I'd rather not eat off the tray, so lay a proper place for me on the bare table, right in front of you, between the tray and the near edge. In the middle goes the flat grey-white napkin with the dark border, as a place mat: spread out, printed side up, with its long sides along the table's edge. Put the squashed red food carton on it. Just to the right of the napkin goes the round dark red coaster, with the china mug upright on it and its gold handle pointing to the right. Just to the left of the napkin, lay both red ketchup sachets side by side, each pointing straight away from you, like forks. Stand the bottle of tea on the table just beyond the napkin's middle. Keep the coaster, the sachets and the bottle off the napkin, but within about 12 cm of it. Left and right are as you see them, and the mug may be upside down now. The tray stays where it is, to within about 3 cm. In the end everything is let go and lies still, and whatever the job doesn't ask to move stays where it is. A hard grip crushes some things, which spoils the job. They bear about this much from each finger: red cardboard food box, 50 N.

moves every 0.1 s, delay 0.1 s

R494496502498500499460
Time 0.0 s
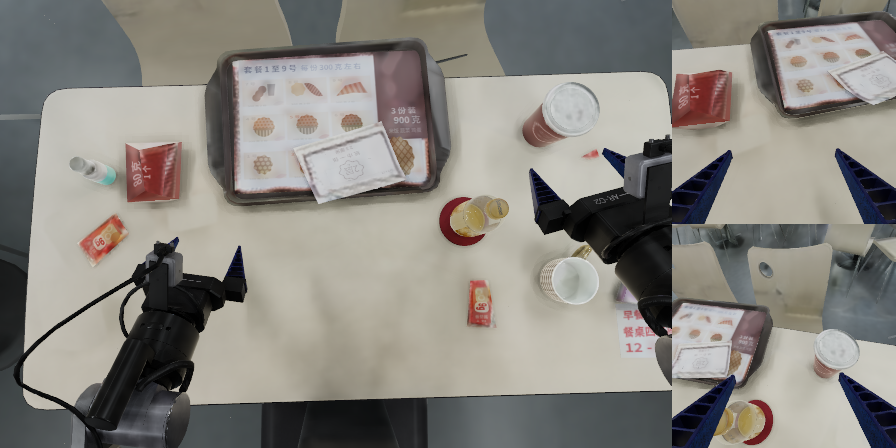C585 R579654284477557579596502527104e609628170 L449691258514561578599496486103e437644139

R489493503496499499460
R472513508493498497460
R460537511488497495460
R451549511485496496469
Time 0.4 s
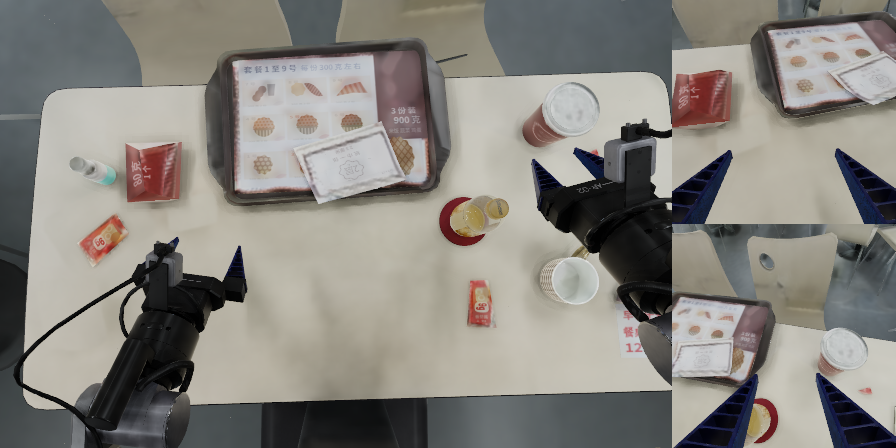C585 R573658286478564574596501527051e608629178 L449691258514561578599496486103e437644139

R454548513486497495485
R454550512486497495500
R454550512486497495500
R455550512486497494500
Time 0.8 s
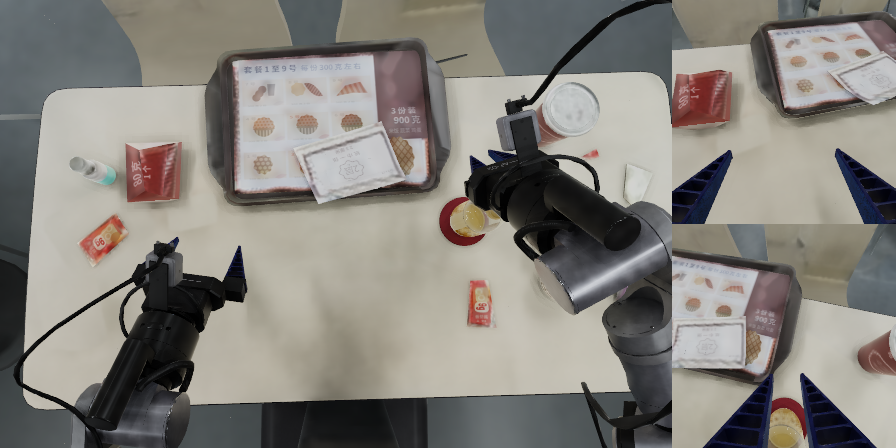C585 R556675291480577560595501530029e599633195 L449691258514561578599496486103e437644139

R455549512485497494500
R457547511486498494500
R460546511487498494500
R469537508490498495500
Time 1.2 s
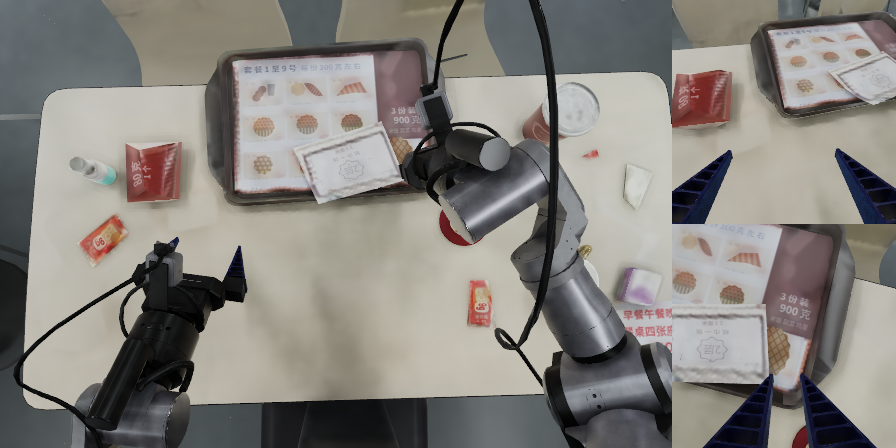C585 R536697297485590541594501534029e578633214 L449691258514561578599496486103e437644139

R479526507492499496500
R491514504496500498500
R496504501
hold
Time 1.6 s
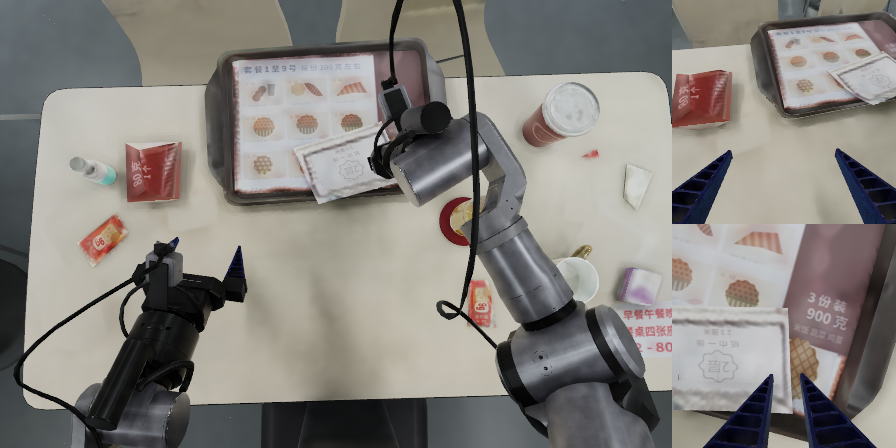C585 R528706299488594532594500535029e565630222 L449691258514561578599496486103e437644139

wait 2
R500503499
R500506500
R500507499
R500504499
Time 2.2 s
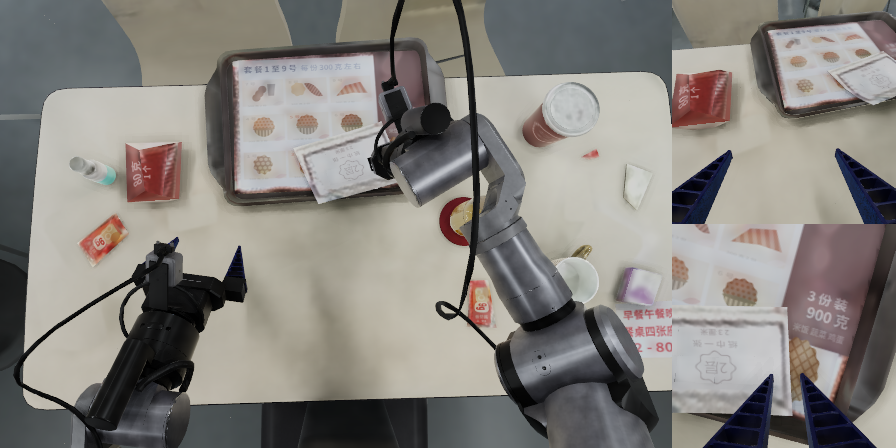C585 R528707299488594532594500535029e564630222 L449691258514561578599496486103e437644139

R500504500
R500506500
R500507500
R499504500e502496504
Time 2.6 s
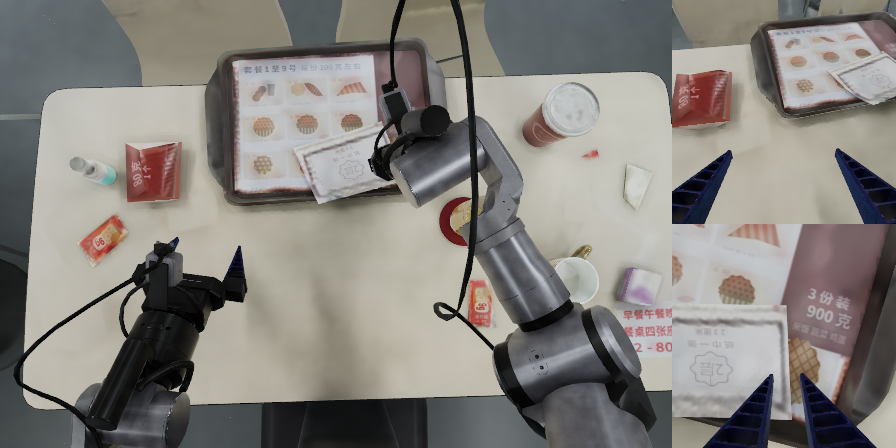C585 R529709299488594532594500535029e564630222 L449691258514561578599496486103e437644139

R499504500e503495504
R502504502
R502505500
R500504500
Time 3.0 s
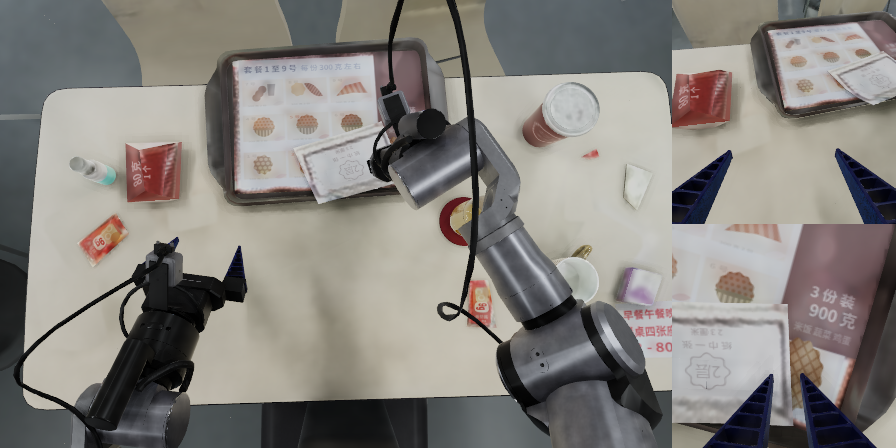C585 R529711299488594532594500535029e564629223 L449691258514561578599496486103e437644139

R499504500
R499504500
R499503500
R499503500
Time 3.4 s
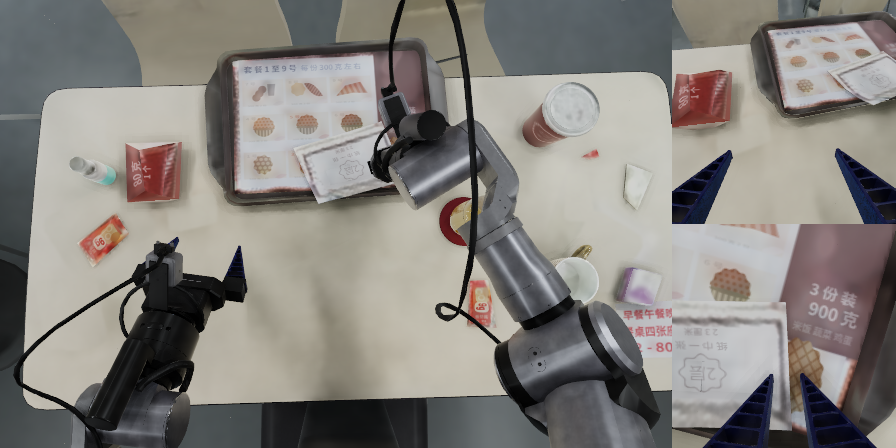C585 R529713299488594532594500535029e564629223 L449691258514561578599496486103e437644139

R499504500
R500500500
R500500500
hold
